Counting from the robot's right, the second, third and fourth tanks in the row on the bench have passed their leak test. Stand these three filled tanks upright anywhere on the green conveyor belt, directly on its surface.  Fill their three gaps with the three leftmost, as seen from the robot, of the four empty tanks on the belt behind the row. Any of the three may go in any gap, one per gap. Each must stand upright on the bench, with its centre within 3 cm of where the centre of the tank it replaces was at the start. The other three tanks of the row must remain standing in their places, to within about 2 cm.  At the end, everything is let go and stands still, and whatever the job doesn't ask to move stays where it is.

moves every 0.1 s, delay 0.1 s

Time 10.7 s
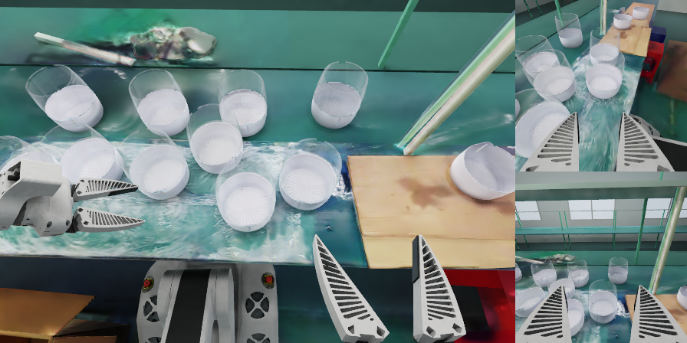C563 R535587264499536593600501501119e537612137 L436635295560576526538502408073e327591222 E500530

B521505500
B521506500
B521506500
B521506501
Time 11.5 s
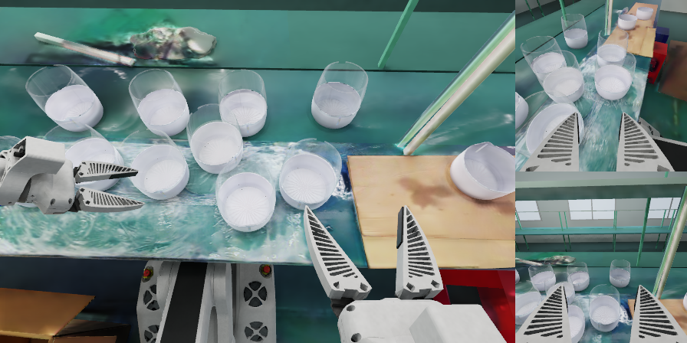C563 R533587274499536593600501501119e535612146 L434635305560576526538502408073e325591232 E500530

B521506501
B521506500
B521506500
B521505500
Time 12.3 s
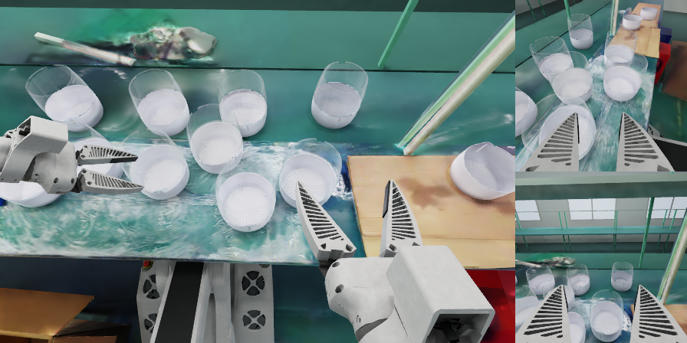C563 R531587284499536593600501501119e533612156 L432635315560576526538502408073e323591241 E500530

B521506500
B517505500
B512504500
B507503501
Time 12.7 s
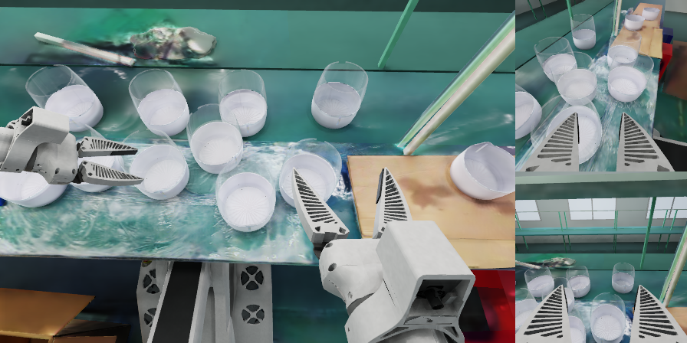C563 R530587288499536593600501501119e532612160 L431635319560576526538502408073e322591246 E500530

hold
hold
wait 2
L504514502
L509528504
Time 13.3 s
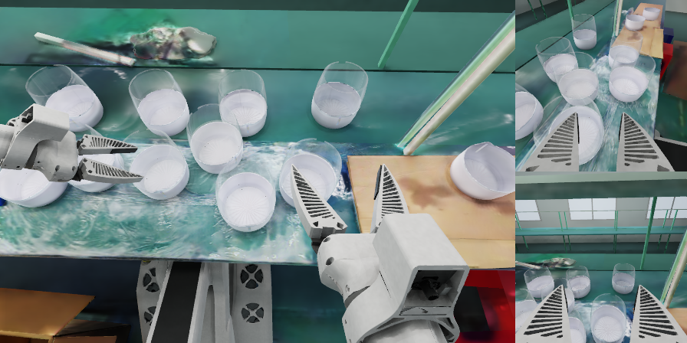C563 R529587289499536593600501501119e532612162 L431636321560576526538502408073e321591247 E500530

L509527502
L508522502e498493499
L507521503e497489499
L502517506
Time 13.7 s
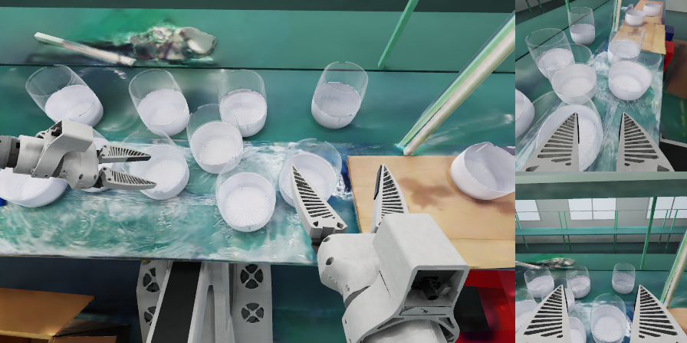C563 R529587289499536593600501501119e532612162 L435646321560576526538501407073e322592247 E500530

L503513504
L503512503
L503510502e499494502
L503507501e498491502
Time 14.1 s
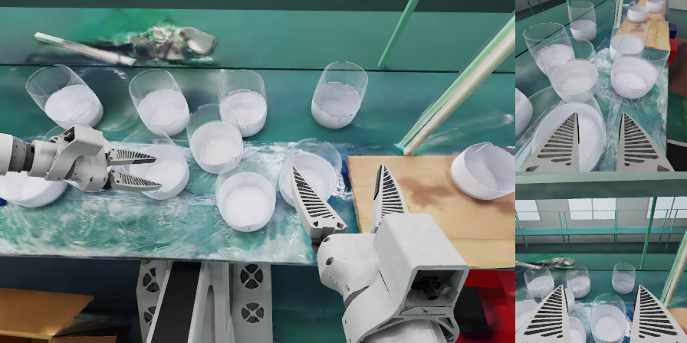C563 R529587289499536593600501501119e532612162 L436652322560576526538502407073e322591247 E500530

L500503504
L500503503
L501505503
L501505502
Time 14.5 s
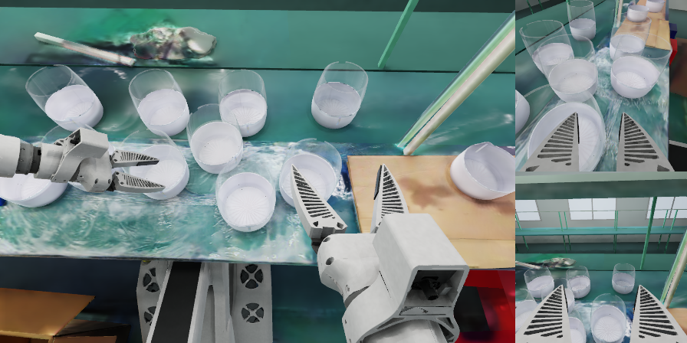C563 R529587289499536593600501501119e532612162 L436654323560576526538502407073e322590248 E500530

L502504502
L502504501
L501502501e499495501
Le499495501
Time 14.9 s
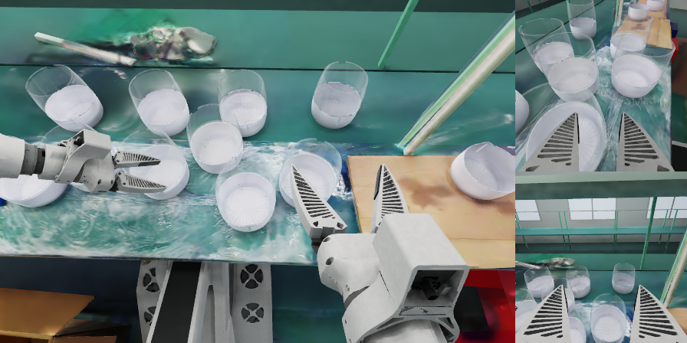C563 R529587289499536593600501501119e532612162 L437656323560576526538502407073e322590248 E500530

L499498503
hold
hold
hold
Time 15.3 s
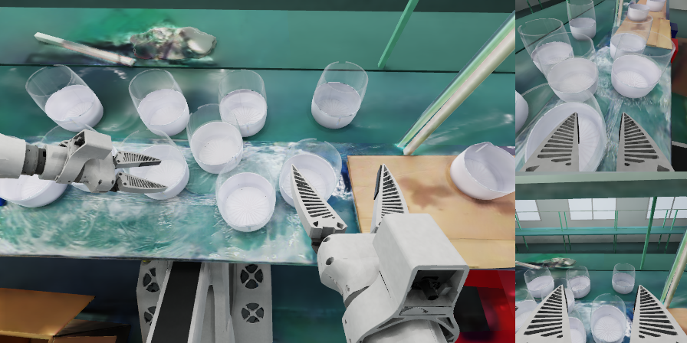C563 R529587289499536593600501501119e532612162 L437656323560576526538502408073e322589248 E500530

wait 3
L501500498500500500460
L501500496500500500460
L502501494500500500460
L501502494499500500472
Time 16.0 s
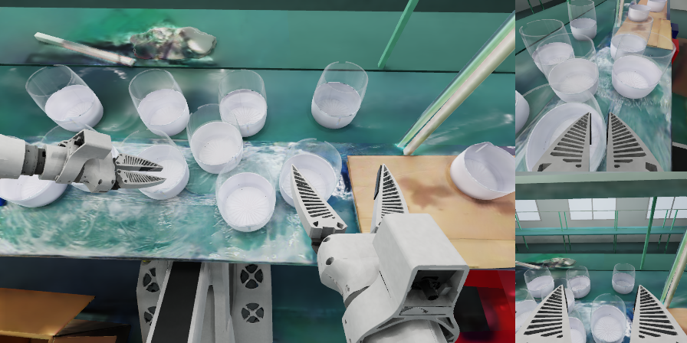C563 R529587289499536593600501501119e532612162 L437655323560575527539502408024e322589248 E500530

L501502494499501500482
L501502496499501500488
L501502496499501500488
L500502496499501500488
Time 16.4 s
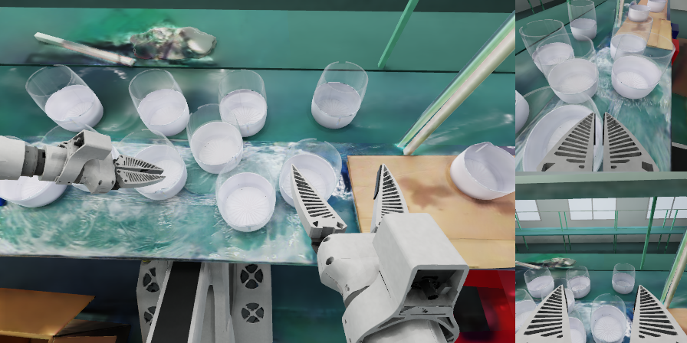C563 R529587289499536593600501501119e532612162 L437655323560575527539502408013e321589248 E500530

L501500497
L502497497
L502492499
L504486501
